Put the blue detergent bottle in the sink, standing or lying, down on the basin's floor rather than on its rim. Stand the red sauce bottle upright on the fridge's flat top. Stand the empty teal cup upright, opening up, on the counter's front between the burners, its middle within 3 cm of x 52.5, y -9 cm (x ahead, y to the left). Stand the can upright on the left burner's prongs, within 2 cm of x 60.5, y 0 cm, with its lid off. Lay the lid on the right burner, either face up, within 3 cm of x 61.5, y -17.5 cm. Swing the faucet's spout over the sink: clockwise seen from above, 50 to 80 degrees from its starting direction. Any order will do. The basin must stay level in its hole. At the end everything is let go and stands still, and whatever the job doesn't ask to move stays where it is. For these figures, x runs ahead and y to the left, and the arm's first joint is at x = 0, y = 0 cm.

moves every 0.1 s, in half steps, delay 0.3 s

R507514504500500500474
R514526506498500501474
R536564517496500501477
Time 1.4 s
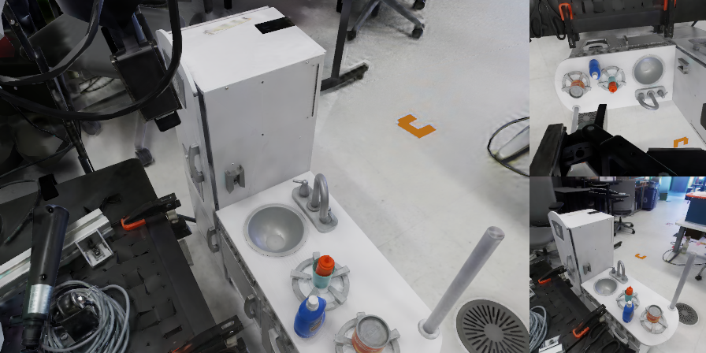C548 R472565334510598519458487590088e357489273

R557596525494500502487
R576630535493498504500
R586652540490498507500
R595664544490496507500
R600668545490496507500
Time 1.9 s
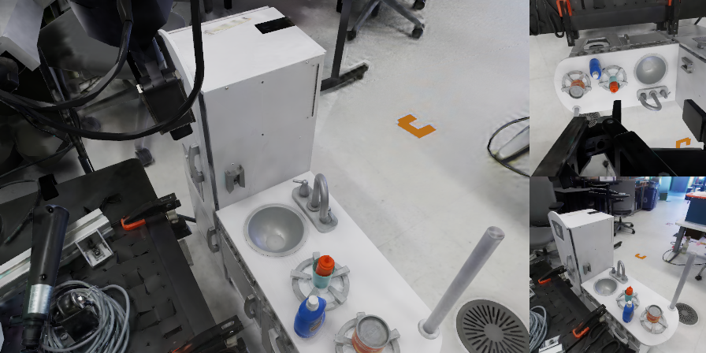C548 R475571335510598518459488590062e360487275

R604668545490496507500
R609666548490496507500
R612666550490496507500
R614668551491496507500
R614670551491498507500
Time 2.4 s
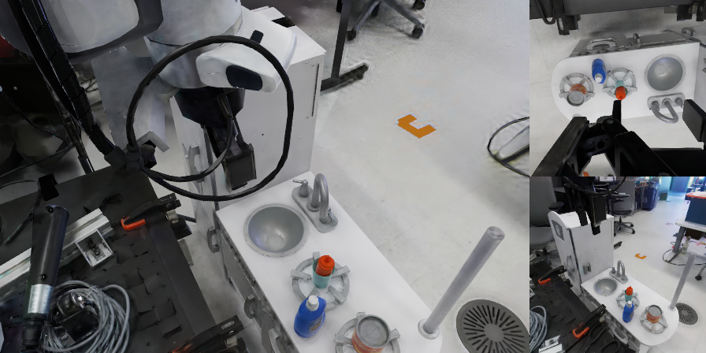C548 R489601342507599512459492591062e392477291

R615670553491498507500
R613672553493498506500
R613672555493498506500
R611672554493498504500
R608670553495496504500
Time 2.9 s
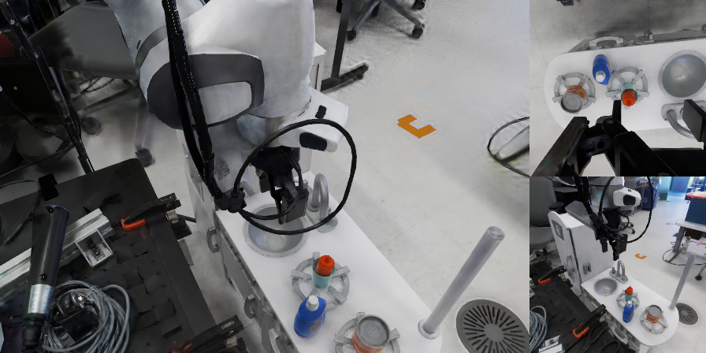C548 R505629349503600505458497591062e426485311

R599658549496498501500
R590648545
R577630538
R568614535
R556592530
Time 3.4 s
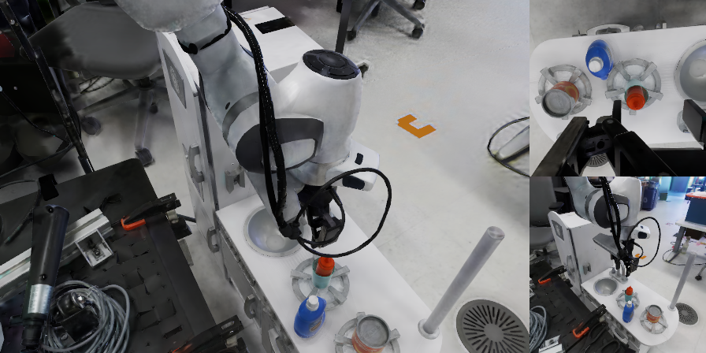C548 R520658356499600500457500590062e449506325

R549576526
R539554522
R534538517
R527522513
R522510511
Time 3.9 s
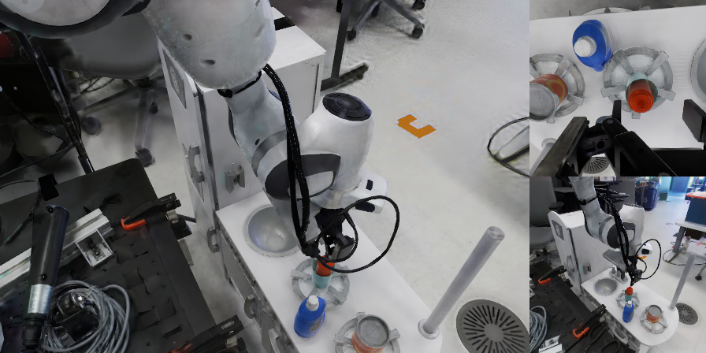C548 R527677359499600498456501590062e459523331

R517504510
R515502508
R513502509
R510502506
R507504504
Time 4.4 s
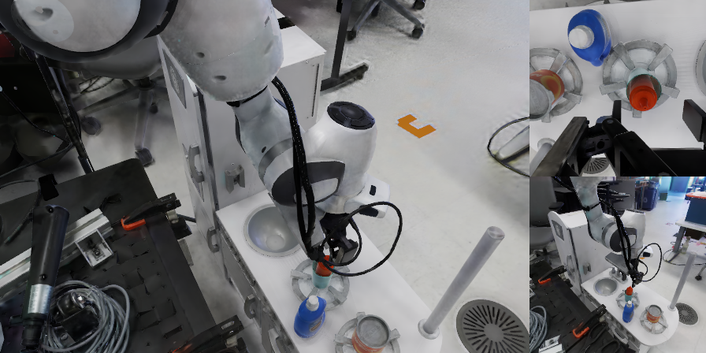C548 R530680360500600499456501590062e460528332

R502502501
hold
hold
hold
hold
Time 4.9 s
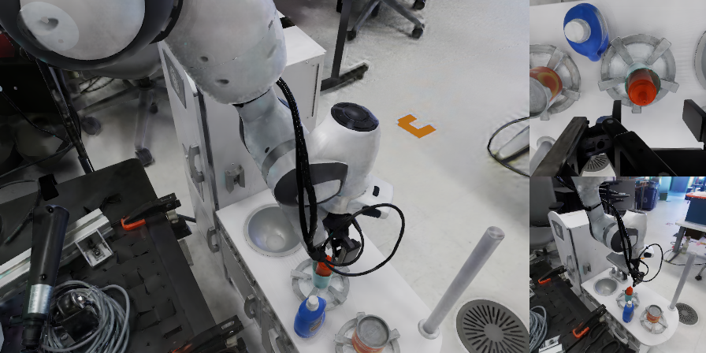C548 R531681361500600500458500591062e461529331

R500514500
R502528499
R504552499
R508574498
R510578499
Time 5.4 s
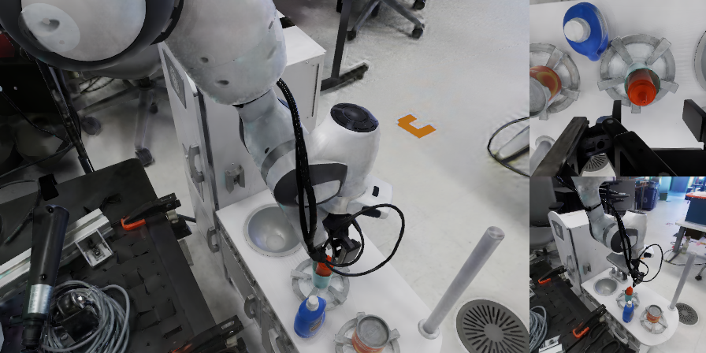C548 R531681361500600501457500590062e461530331

R511574501
R511556503
R512538505
R512522505
R509510504
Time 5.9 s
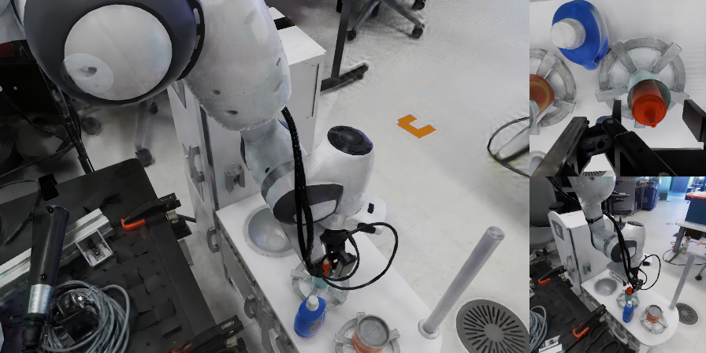C548 R531692360500600500457500590062e464538332

R507504502500500500460
R505502503498500501460
R502502501499500502460
R501502502499500502460
R498502501499500502461
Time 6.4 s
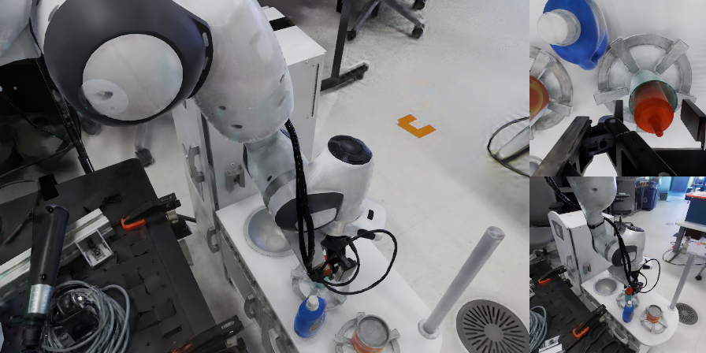C548 R532696361500600500457500590054e465542333

R496502499499500502467
R495502497499500502467
R495502497499500502467
R495502497
R497502497
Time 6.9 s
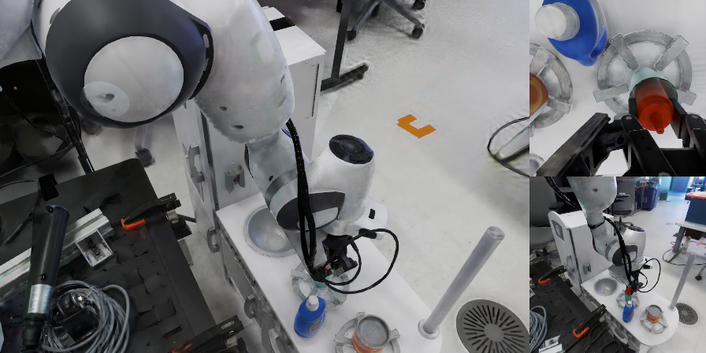C548 R533696361500600501457500590033e465543333

hold
hold
hold
R493486496
R488470493
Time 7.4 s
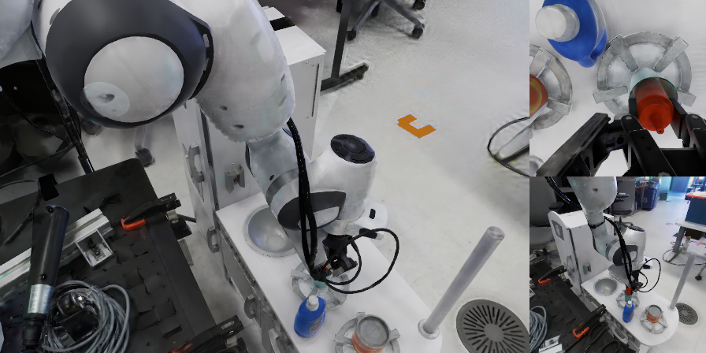C548 R533696361500600500457500590033e465543333

R488424493
R488380493
R488332495
R488302495
R474290505
R462292513
R444302537
R430310553
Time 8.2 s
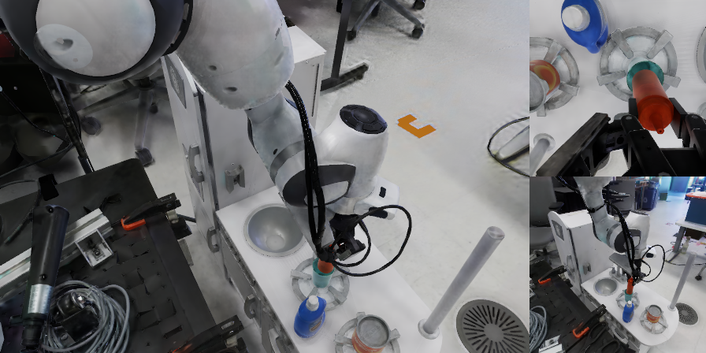C548 R534678362499600501458499591033e461529331

R421318568
R419322573
R423326572495502497490
R426328569495504495490
R432330567495504495490
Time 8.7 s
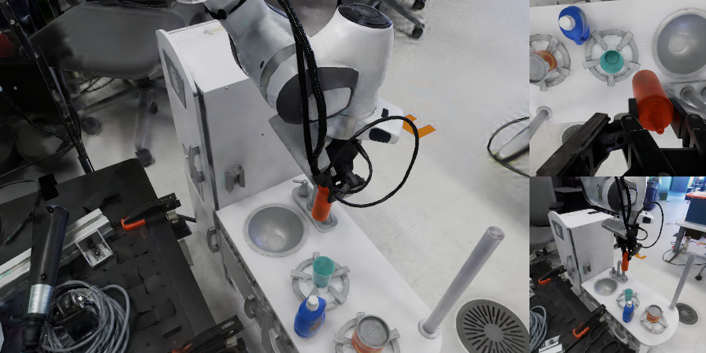C548 R528646375498600502456497590033e448507329

R434334568495504495490
R431344580495504495490
R432354592496504495490
R428380612496504493490
R425400625496504493490
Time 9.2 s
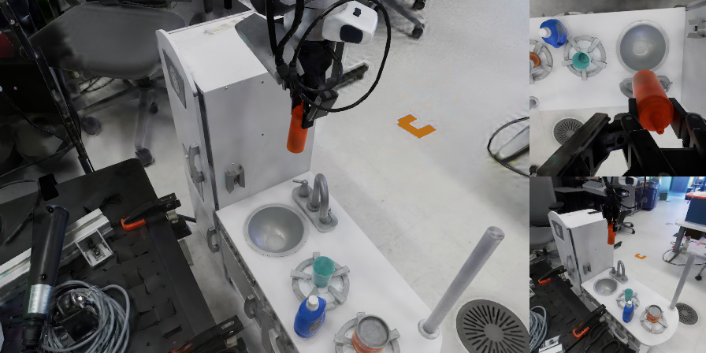C548 R516619391497600502456497590033e434495328

R424432636494504493490
R426456643494504493490
R437478638496506493490
R446494634496506493490
R462508615496506495490
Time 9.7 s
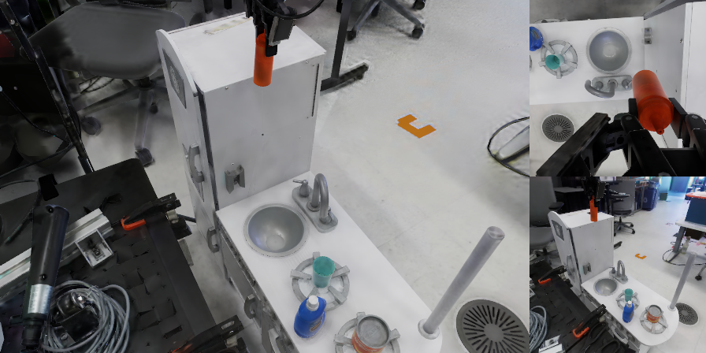C548 R498597416497600502455497589033e425491330

R470516600496506495490
R489530572496504493490
R501540548496504493490
R511540524496504493490
R514534513498506492490
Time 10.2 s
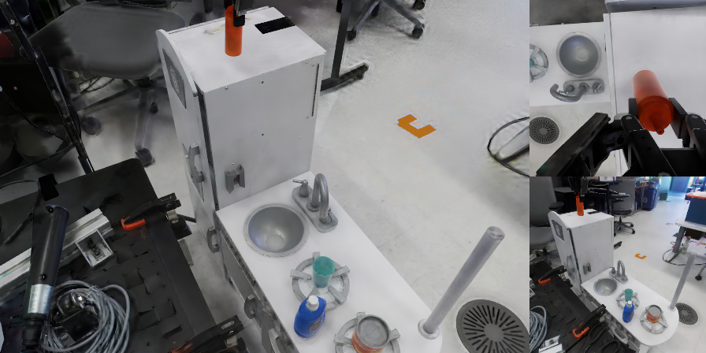C548 R485597439497600502455497589033e424497340

R517522510500506492490
R517514510502504491490
R517504510501504489490
R517504510501504489490
R517502510501504489490
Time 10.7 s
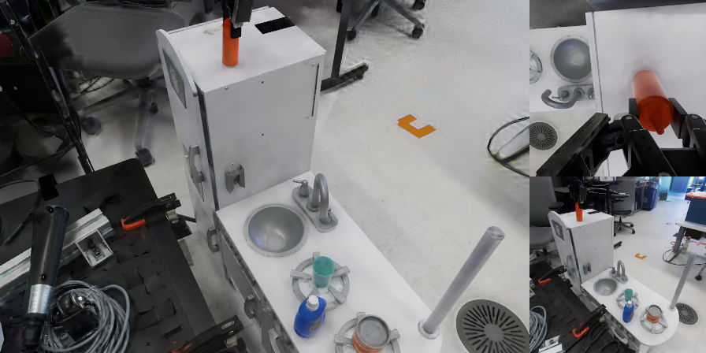C548 R483605442495600499456499590033e426502345

R517504510502504491490
R517504508502504491490
R517504508502504491490
R512504507502504491490
R507504504500502494490
R502502501
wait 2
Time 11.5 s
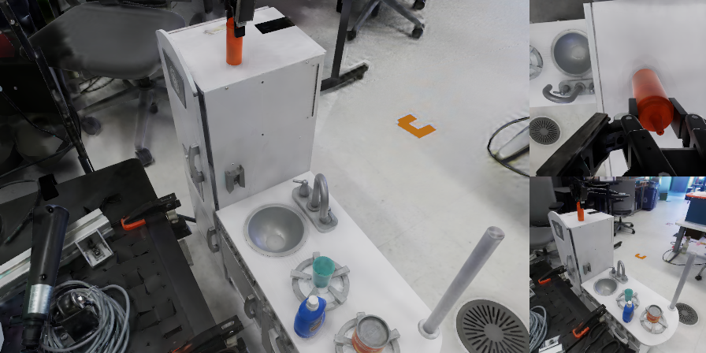C548 R485605443499600500457500590033e426502346

hold
hold
R499502498500500500540
R499500498500500500540
R499500498500500500540
R499494498500500500538
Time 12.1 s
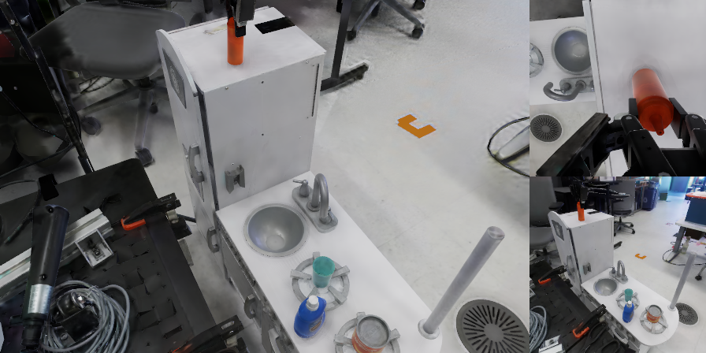C548 R486605443500600500457500590033e426502346

R499470496501500502529
R497450497499498502520
R498412492497498505511
R496380487496496507500
R509376460494496510500
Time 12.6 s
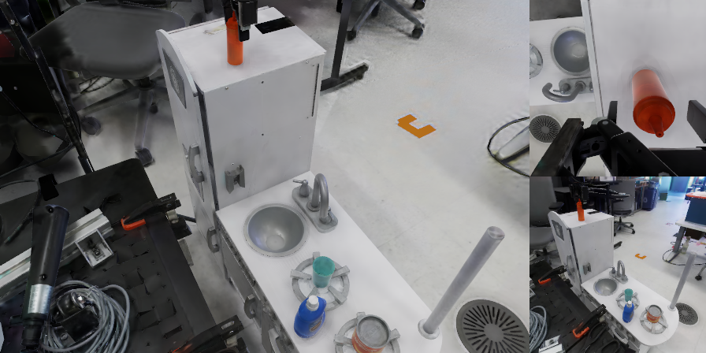C548 R486606444500600500457500590073e426503346

R522386438493494512500
R545426394494492516500
R563460364493492519500
R571492341493490521500
R566510330494490523500
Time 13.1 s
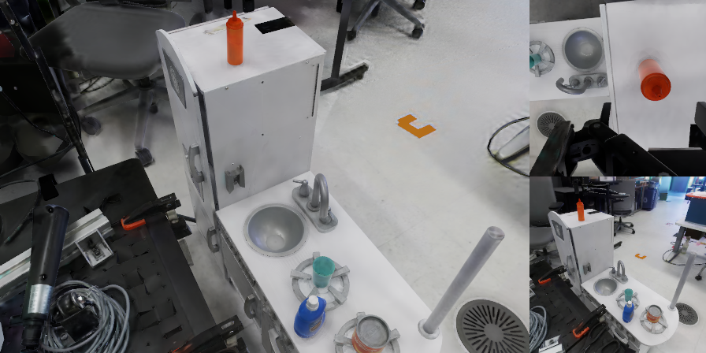C548 R489590439499600498457502590080e426499342

R552530331496490524500
R541542335496490524500
R527562345498490523492
R519580353498490521492
R509602369500492521495
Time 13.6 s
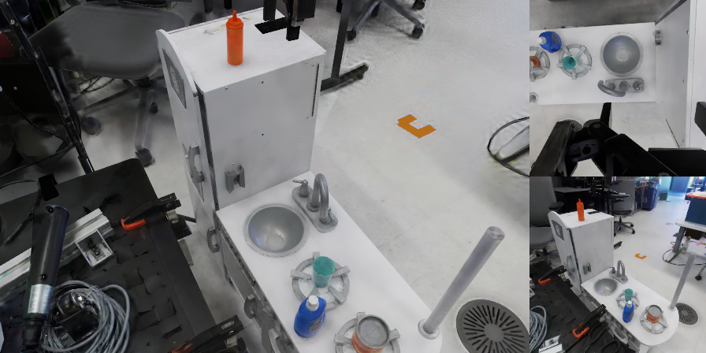C548 R507592411492599491455505589080e431496334

R504618381501492518500
R501630392501492518500
R502638398503492518500
R505642399503492518500
R509642400503492518500
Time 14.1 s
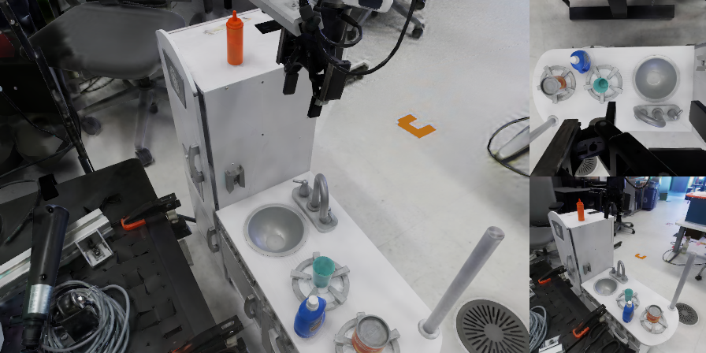C548 R514610382483597485451505587072e437497328

R511642399500492516500
R513642401500494516500
R515642404500494516500
R518642408500494515500
R521636419501494512500
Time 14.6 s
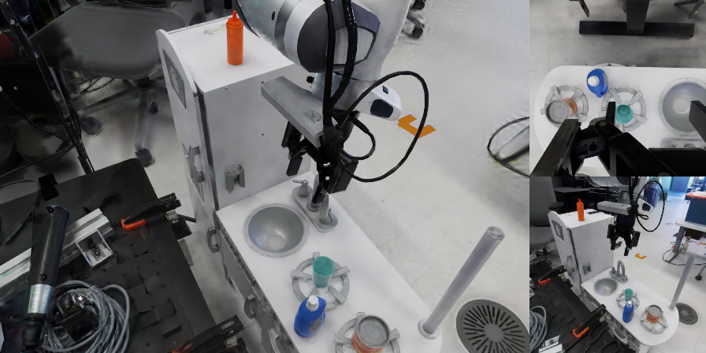C548 R516638361475595480448504585072e446505328

R527628432503494510500
R528614451502494508500
R529602463504496505500
R526584476503496503500
R526570482
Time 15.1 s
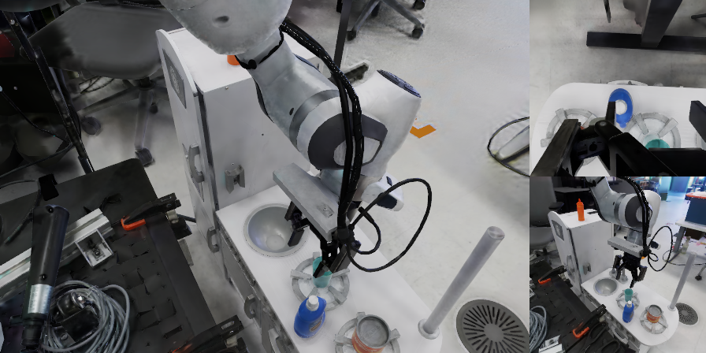C548 R517664342468592477446502584072e457518328

R523548492
R522532496
R519516501504496501500
R517504501504496501500
R513500503
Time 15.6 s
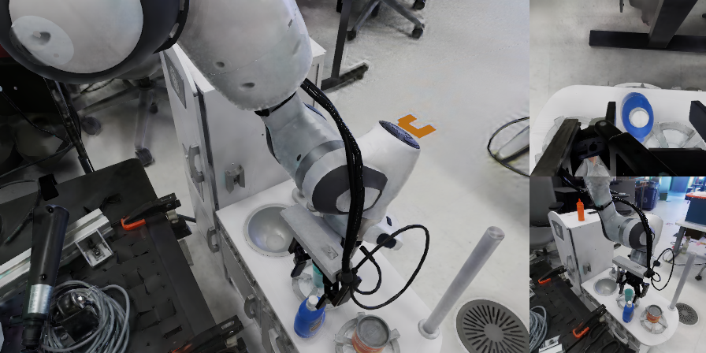C548 R519679337467592477446502584072e463530328

R513498503
R511498501
R511498501
R508498500
R504498501
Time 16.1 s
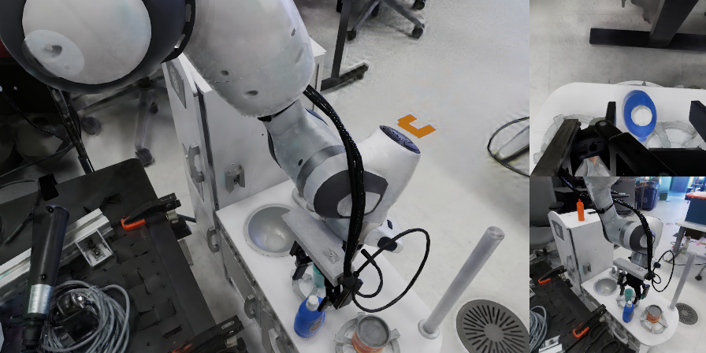C548 R520681337468592477445502583072e464532328

hold
R497500503
R495500505
R495498505
R495498505
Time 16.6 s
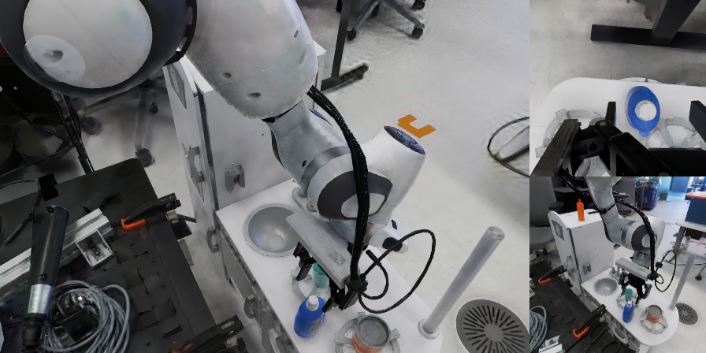C548 R521680336468592477443501583072e464532327

R495498504
R495498504
R496498501
hold
hold
hold
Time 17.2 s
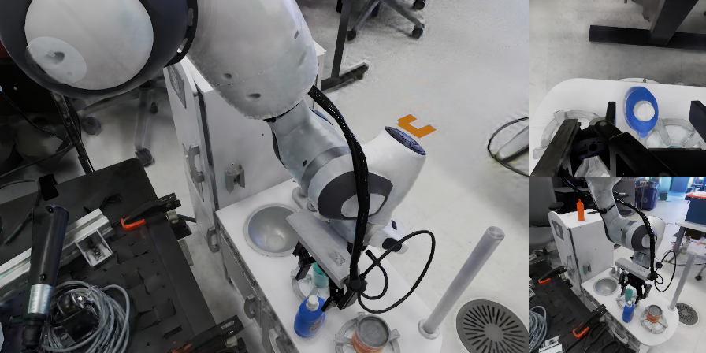C548 R521680337467592478444500583072e464533327

R502512501500502500500
R502526501
R507552502500506500500
R509576504500508500500
R514592504499508498500
R516600504499510498500
R518590505501510496500
R521580507501510496500
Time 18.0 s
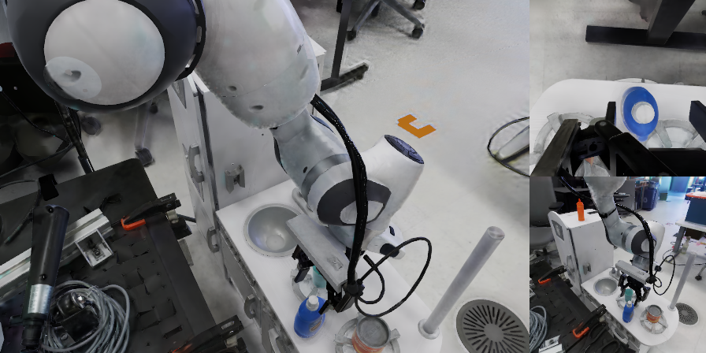C548 R520686337466592479445499584072e466537328

R523558506500510494500
R523542506500508494500
R519528507500508494500
R516518506500506494500
R512512505498506494460
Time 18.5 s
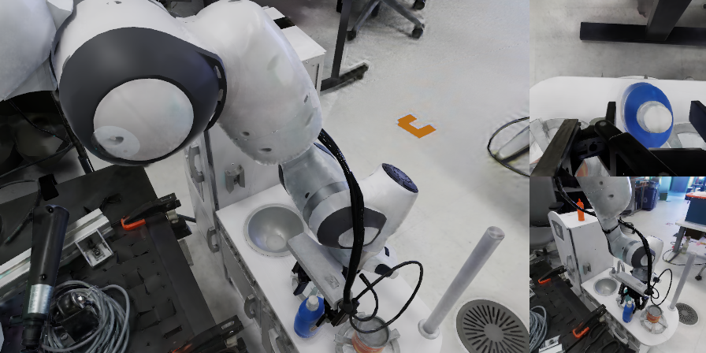C548 R521699337464591480448498585072e468549328

R511510503499506496460
R509510502499506496460
R506508500499506496460
R504508499499504496460
R504506499499502498460
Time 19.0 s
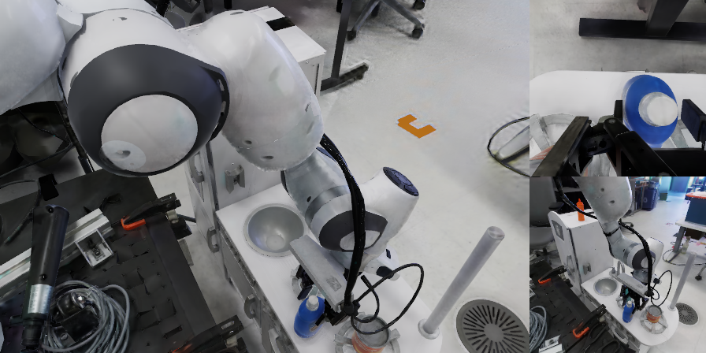C548 R522701338465592480448499586054e469552328

R504506499499502498460
R504506499499500498460
R504506499
R502506499
R502506499
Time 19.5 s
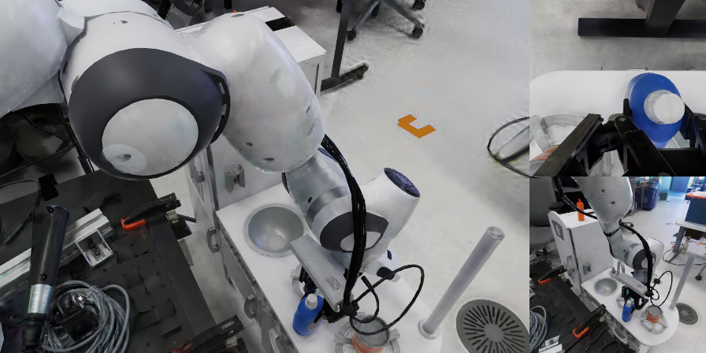C548 R523701338465592481450499587043e469552328

R502506499
R502506499
R502506499
R502506499
R501492498
R499476498
R498454499499502498490
R497434497499504498490
R493394496500520500490
R486360496498534501490
R477330513501548502490
R461310530502558506490
R443324570502564508490
